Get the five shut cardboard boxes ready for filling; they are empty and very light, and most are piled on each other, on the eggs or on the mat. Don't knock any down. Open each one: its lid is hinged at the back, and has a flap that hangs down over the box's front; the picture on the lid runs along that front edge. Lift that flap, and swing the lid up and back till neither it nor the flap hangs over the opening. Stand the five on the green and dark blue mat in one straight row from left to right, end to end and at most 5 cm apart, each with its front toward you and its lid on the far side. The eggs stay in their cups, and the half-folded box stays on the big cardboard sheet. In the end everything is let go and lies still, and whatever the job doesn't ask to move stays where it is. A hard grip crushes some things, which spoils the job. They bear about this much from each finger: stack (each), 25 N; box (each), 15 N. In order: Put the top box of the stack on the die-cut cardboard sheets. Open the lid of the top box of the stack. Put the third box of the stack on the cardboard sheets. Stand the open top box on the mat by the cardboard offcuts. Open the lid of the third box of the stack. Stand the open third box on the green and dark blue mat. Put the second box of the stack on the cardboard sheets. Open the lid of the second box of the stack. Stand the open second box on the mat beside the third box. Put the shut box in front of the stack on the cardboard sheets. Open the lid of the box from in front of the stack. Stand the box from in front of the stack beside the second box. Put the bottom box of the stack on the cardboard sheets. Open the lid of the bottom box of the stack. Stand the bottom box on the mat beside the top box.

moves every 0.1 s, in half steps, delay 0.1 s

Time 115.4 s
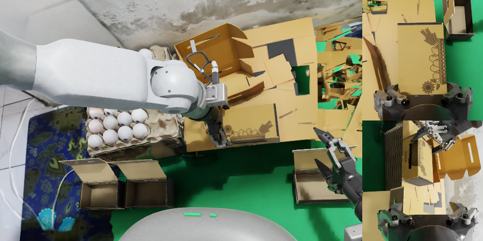C563 R517688300461548578499415552096e585581199 L469704320520598502499503400095e394562308

R483506492 L504444502
R483506490 L478462500
R479508488 L450468499
R473508489 L438468506502502502500
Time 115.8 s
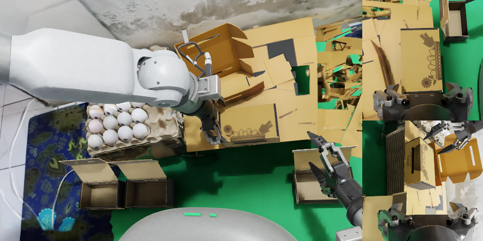C563 R513689299461548578499415552096e585583199 L466694320520598502499503400096e389554307

R471510491 L440470502
R471510491 L438474500502502502500
R471510491 L434478503e472452485
R473508493 L434482503500502502500e478454482
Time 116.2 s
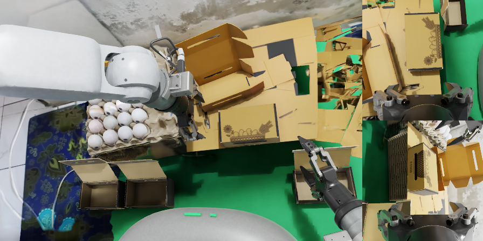C563 R508691297461548578499415552096e584588198 L453688322519598504498504400096e380547304

R473508495 L430482507500502504500
R472510497 L433484511502502504500
R472510499 L435486512
R472508503 L435488514
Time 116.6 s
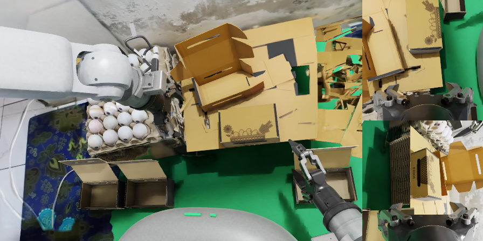C563 R503693297461549578499415552096e583592197 L440685323517598504496505400096e374539301

R472508503 L434488519502502502500e476470482
R474508505 L436488522e480472482
R474508505 L434490525502502504500
R477508508 L435490531
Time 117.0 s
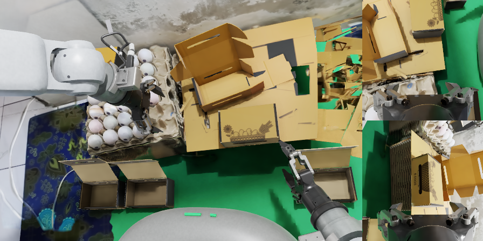C563 R498694297461548578499415552096e581597197 L427683327517599505494506400096e368534297

R477510508 L439490534
R477510510 L440490540502500502500
R477510510 L442490542
R477508512 L444490548504500502500e471502489
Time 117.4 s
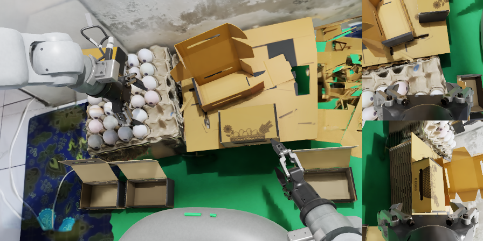C563 R493696299460548578499415552096e579603197 L415681333515599505492506400096e363532295

R479508512 L445492550e471506491
R479508514e485530493 L451492551502500502500
R479510514e485530493 L451492553504502502500
R482506518 L453492555
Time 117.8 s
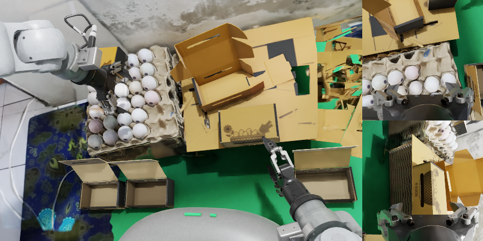C563 R489698302460549578499415553096e576608197 L404679343514599507491508401096e359533293

R482506520 L451494555502500502500
R482506520 L456494561
R482508518 L456494561502500504500
R482508518 L458492562504502504500
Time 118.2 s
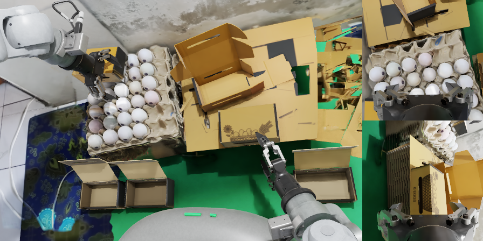C563 R485699305460548578499415552096e574614198 L395678354514599507490509401096e358535294

R482508518 L462492564e495524507
R484506518 L466494560e495526509
R487506513 L477492553504500500500
R491506511 L482492546
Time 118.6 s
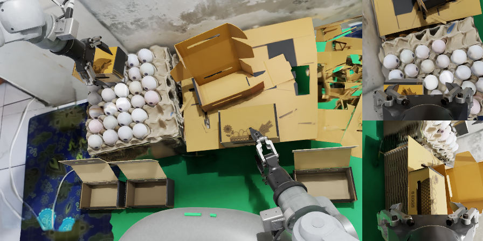C563 R482700309460548578499415552096e571618200 L388677365512599509489510401096e358539296

R495504507 L492496525
R497504506 L494496521
R497504506 L494496521
R494504505 L492496525
